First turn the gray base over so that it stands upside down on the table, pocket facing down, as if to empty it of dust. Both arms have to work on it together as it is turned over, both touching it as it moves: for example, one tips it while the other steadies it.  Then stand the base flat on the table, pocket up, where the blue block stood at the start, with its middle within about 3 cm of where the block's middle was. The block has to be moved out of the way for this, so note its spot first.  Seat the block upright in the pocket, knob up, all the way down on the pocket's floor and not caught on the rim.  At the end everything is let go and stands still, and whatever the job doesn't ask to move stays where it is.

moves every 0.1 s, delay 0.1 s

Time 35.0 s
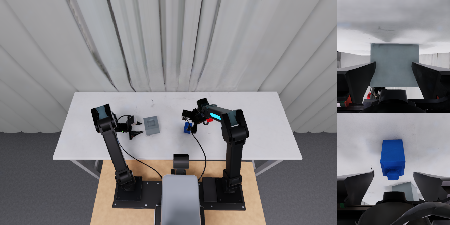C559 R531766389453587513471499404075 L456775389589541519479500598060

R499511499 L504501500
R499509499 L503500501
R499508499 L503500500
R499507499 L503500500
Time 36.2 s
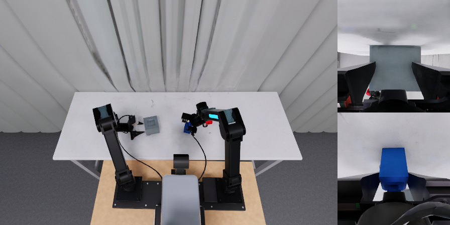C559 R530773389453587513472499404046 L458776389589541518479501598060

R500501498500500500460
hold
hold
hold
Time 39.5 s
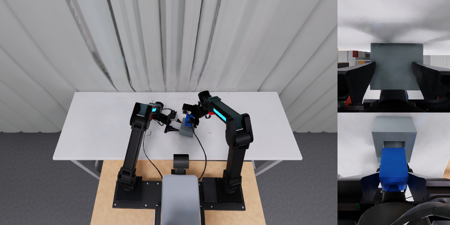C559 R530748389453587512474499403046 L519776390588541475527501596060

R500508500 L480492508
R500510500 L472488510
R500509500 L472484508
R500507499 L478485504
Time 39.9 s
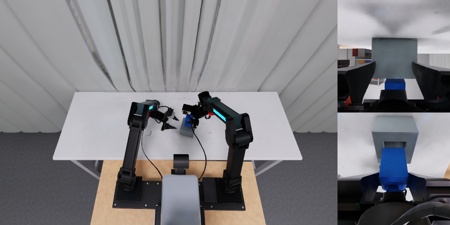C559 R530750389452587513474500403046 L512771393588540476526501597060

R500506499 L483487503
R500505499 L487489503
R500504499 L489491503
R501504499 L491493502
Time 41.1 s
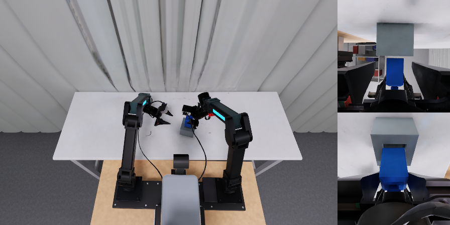C559 R530752389452587512474499403046 L504761395588540475527502596060

L497502500
L497502500
L498502500
L498501500
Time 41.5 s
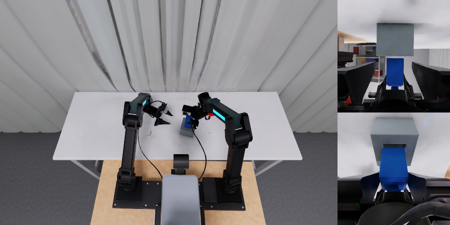C559 R530752389452587512474499403046 L504761395588540475527501596060

hold
hold
hold
hold
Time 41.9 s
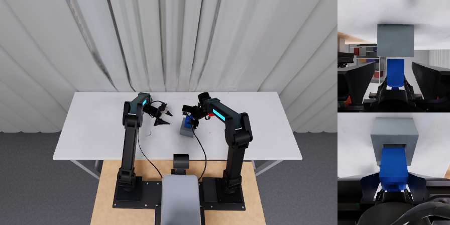C559 R530752389452587512474499403046 L503761395588541475527501596060

hold
R501500499500501500490
R502501497
R502500498
R501499500
R501499501
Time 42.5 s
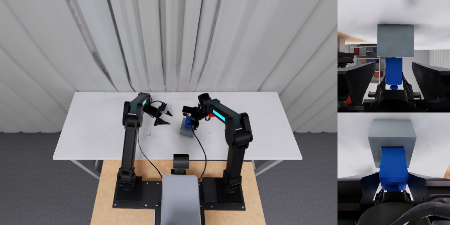C559 R530753388453587512474499403046 L503761395588541475527501596060

R501500501
R501501501
R501501501
R501503501
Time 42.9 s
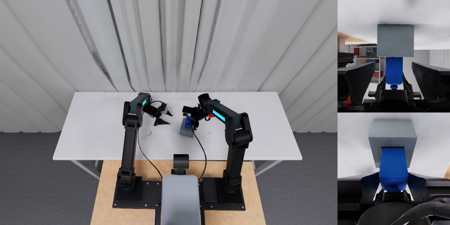C559 R530753388452587512474499403046 L503761395588541475527501596060

R501504501
R501507500
R501508500
R501505501
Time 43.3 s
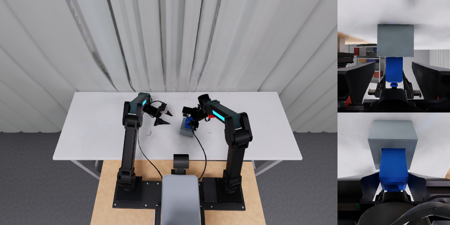C559 R530755388452587512474500403046 L503761395588541475527501596060

R501505501
R501506501
R501505500
R501502500
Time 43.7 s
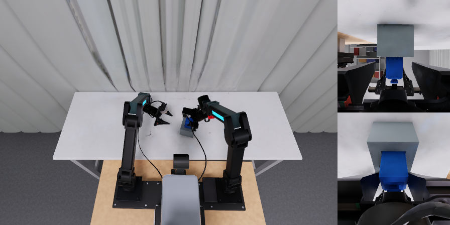C559 R530757388452587512474499403046 L503761395588541475527501596060

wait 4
R500500500
hold
hold
hold
R500500500500500500530
R500500500500500500530
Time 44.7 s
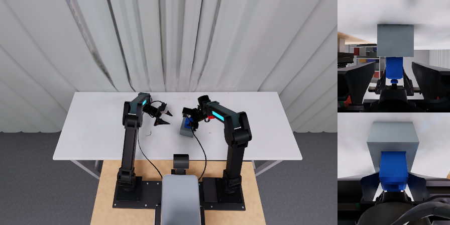C559 R530757388452587513474499404047 L503761395588541475527501596060

R500500500500500500526
R500499500500500500508
hold
hold
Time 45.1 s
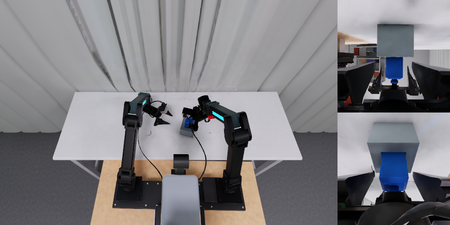C559 R531757388453587513474500404075 L503761395588541475527501596060

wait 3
R500498500
R501493499
R502488499
R505476499
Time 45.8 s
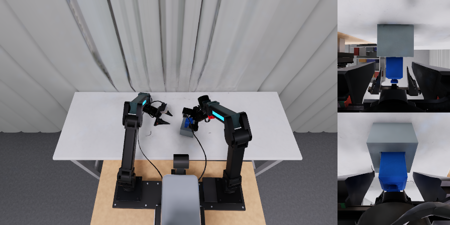C559 R531756388453587512474499404075 L503761395588541475527501596060

R508468498
R510463497
R510463495
R509467495
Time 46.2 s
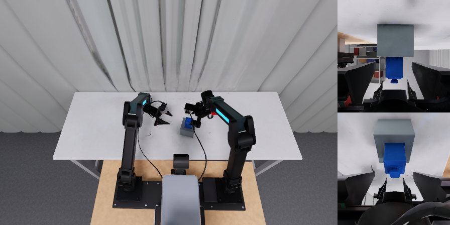C559 R534744388453587514473500404075 L503761395588541475527501596060

R507472495
R503484496
R501494497
R500499498
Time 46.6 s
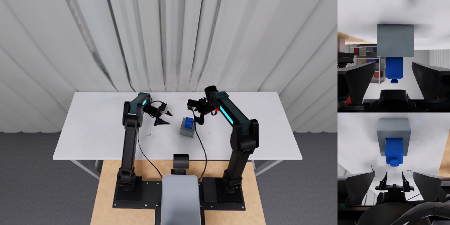C559 R536736387453587513473500404075 L503761395588541475527501596060

hold
hold
hold
hold
hold
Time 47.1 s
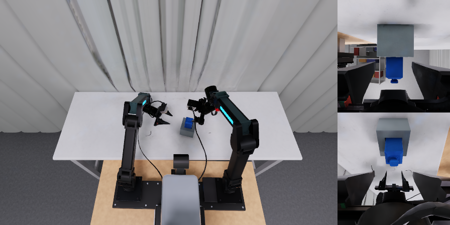C559 R536735387453587513473500404075 L503761395588541475527501596060

hold
hold
hold
hold
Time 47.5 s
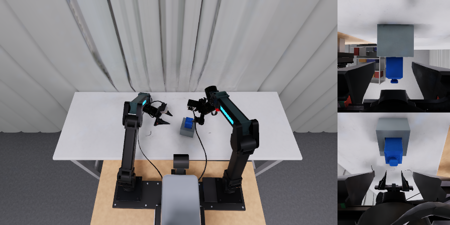C559 R536735387452587513473499404075 L503761395588541475527501596060

hold
hold
hold
hold
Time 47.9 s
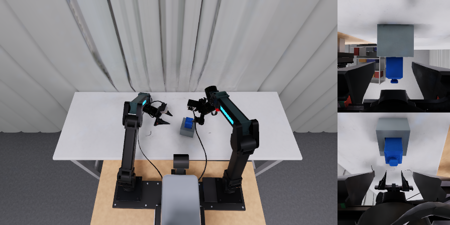C559 R536735387452587513473499404075 L503761395588541475527501596060

hold
hold
hold
hold
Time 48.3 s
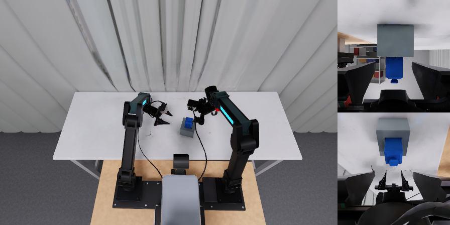C559 R536735387452587513473499404075 L503761395588541475527501596060

done
